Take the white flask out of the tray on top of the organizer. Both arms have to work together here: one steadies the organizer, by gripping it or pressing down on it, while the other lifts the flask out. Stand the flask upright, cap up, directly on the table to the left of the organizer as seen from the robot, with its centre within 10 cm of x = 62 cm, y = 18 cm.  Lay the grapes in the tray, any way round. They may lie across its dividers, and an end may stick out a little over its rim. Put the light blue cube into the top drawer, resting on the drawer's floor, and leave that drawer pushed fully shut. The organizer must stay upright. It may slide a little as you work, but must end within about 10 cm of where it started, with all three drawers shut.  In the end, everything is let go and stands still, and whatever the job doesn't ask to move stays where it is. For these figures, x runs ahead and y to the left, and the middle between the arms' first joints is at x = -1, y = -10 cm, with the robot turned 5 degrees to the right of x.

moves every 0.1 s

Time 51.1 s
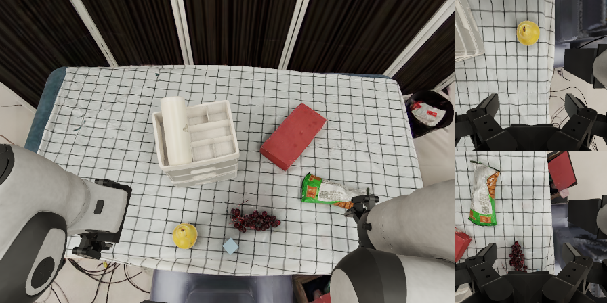C569 R563644256501600499490499401085e550558139 L438646265500600495489496401085e426559151

R494503503501496499461
R488505505502492498461
R478511509504485496464
R469516511505479495474
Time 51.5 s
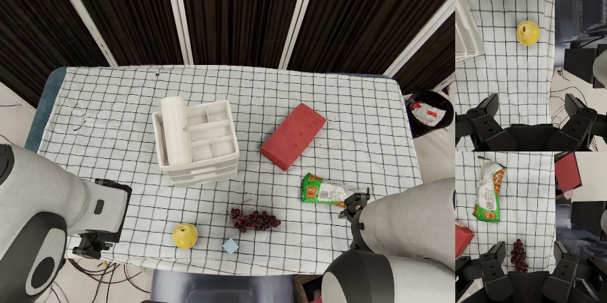C569 R559644259502600502497502400058e550558139 L438646265500600495489496401085e426559151

R465521512506475494483
R464523512506474493492
R465524512506474492500
R467524512506474492500
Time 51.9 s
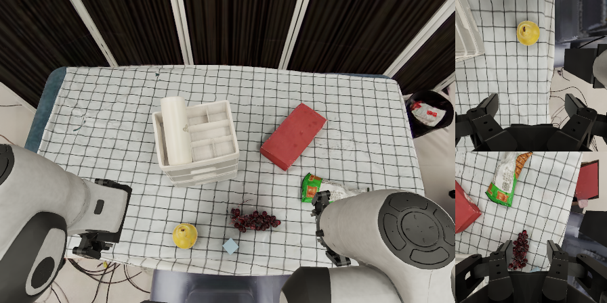C569 R548649263506599511521509403046e552558140 L438646265500600495489496401085e426559151

R467523513506473492500
R467523514505473492500
R467523514505473492500
R466523514505473492500
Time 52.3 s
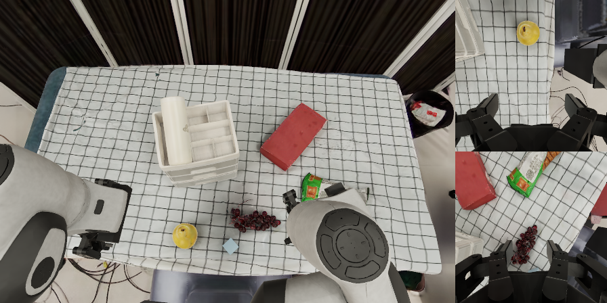C569 R537654268509598520546514412045e554556144 L438646265500600495489496401085e426559151

R466524514506473492500
R466524514506473492500
R466524514506473492500
R465524514505473492500
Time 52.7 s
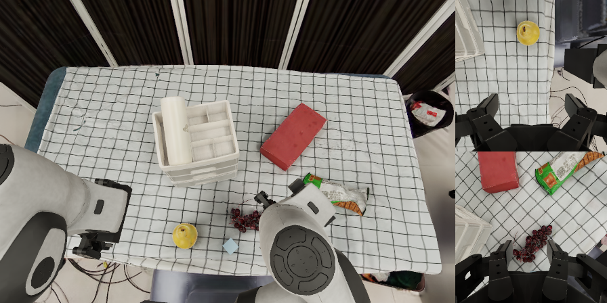C569 R527658272510595530568516428045e553554150 L438646265500600495489496401085e426559151

R464524514505474492500
R464524515505474493500
R463524515505473493500
R463524515505473493500
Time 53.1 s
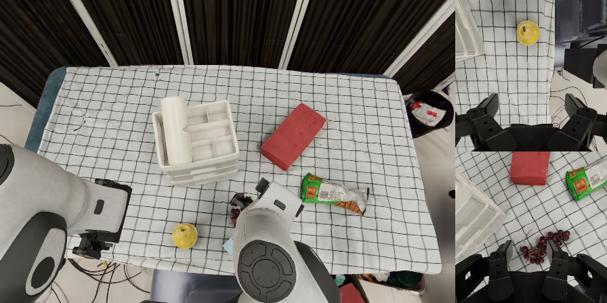C569 R516663277507592539584515449045e550552158 L438646265500600495489496401085e426559151

R463524515505473492500
R464524517505474492500
R464523519505474493500
R463523521505475493500
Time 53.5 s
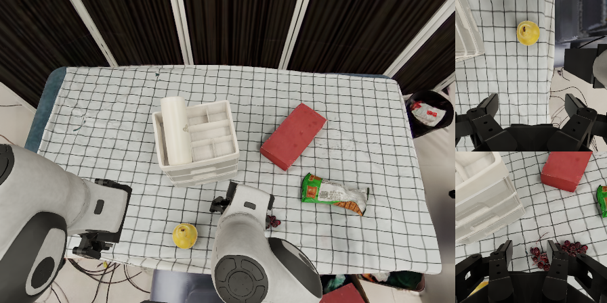C569 R505668280503588547596511475045e546551168 L438646265500600495489496401085e426559151

R462524521505476494500
R462523520504477495500
R470519515502483497500
R473517514502486499500
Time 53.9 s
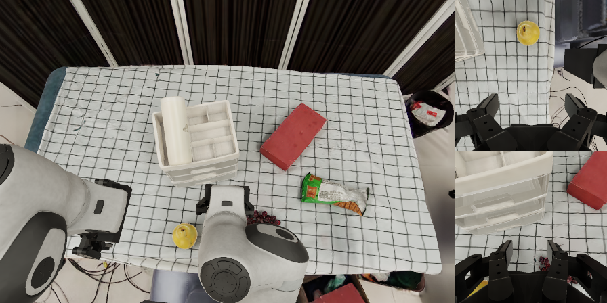C569 R496673285498585552600504497045e543551179 L438646265500600495489496401085e426559151

R475514513502487499500
R476513512502488499500
R478512510501489499500
R483510508500493500500
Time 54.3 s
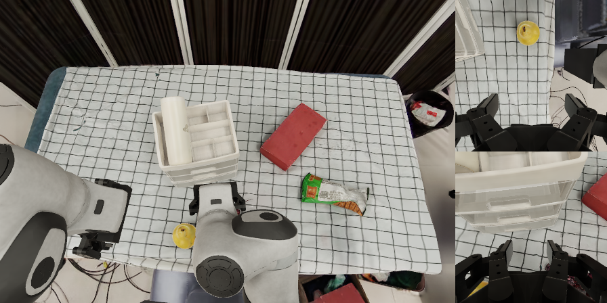C569 R491676287494584554600502509045e544552187 L438646265500600495489496401085e426559151

R486510507500494500500
R488509506501495500500
R489509506501494499500
R489509506501495499500
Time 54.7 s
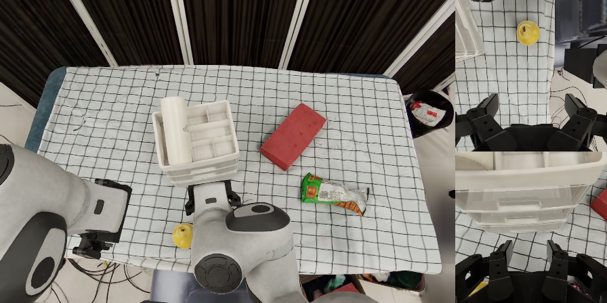C569 R488677288491583555599501515045e544553191 L438646265500600495489496401085e426559151

R489509506501495499500
R490509506501496499500
R493508505
R495507504
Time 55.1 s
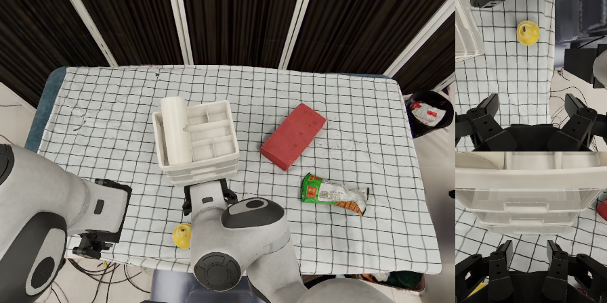C569 R486678289489583555598500520045e545554195 L438646265500600495489496401085e426559151

R497506503
R498505503
R498505502
R499504502
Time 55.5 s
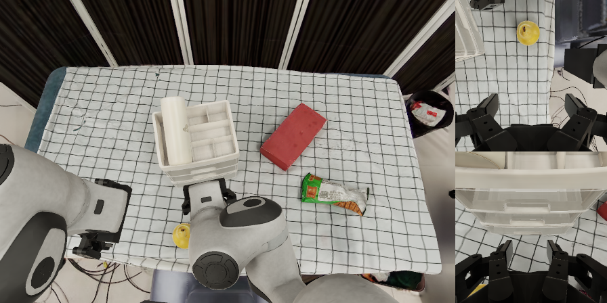C569 R485678290489583555598500520045e545554196 L438646265500600495489496401085e426559151

R499503501
R500502501
hold
hold
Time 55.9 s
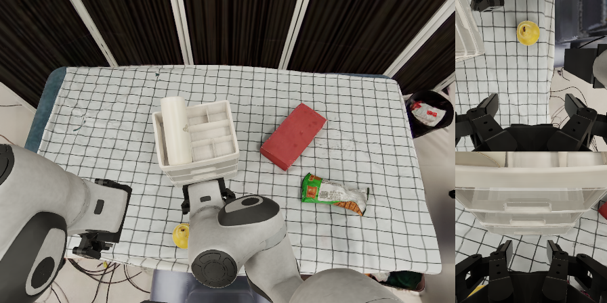C569 R485679290489583555598500520045e546554198 L438646265500600495489496401085e426559151

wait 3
R498500506
R497501513
R494503521
R492505525
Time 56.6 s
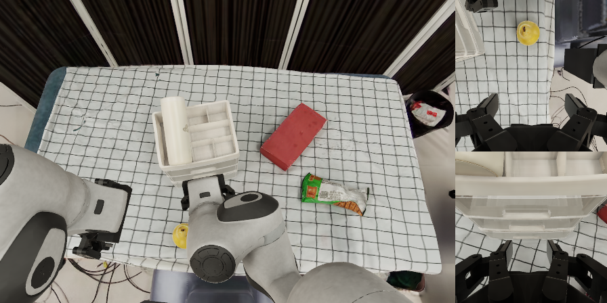C569 R485679293490582556598500518045e546555199 L438646265500600495489496401085e426559151

R492507525
R493508519
R494507516498497499500
R496506514498497499500
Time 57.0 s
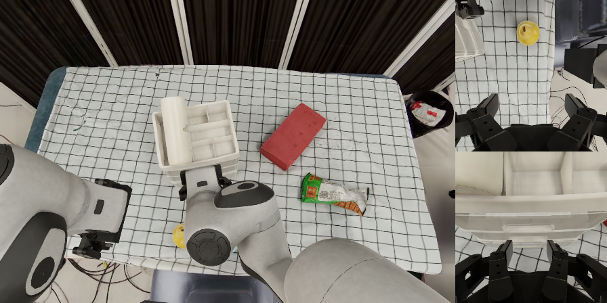C569 R483680299489582556598500518045e547557205 L438646265500600495489496401085e426559151

R497505513
R498504513
R499504510
R499504509
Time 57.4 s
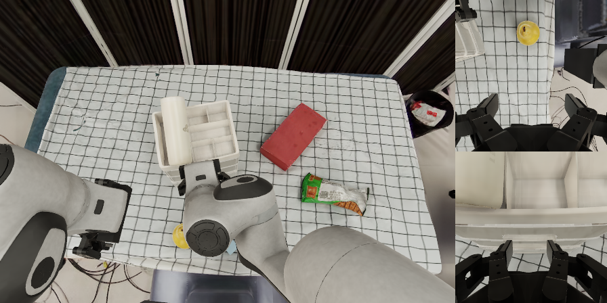C569 R482680302489582556598500519045e548558209 L438646265500600495489496401085e426559151

R499504509
R500503509
R500503507
R501503504
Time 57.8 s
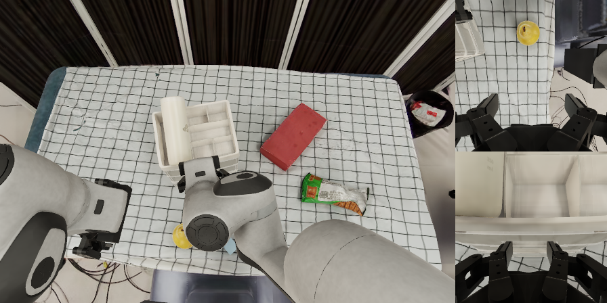C569 R481680304489582556598500519045e548559210 L438646265500600495489496401085e426559151

R501503502
R501502502
R501502502
R501502502
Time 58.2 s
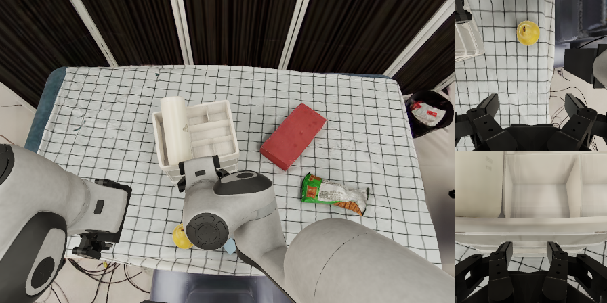C569 R481681304489583555598501519045e548559211 L438646265500600495489496401085e426559151

R501502502
hold
hold
hold
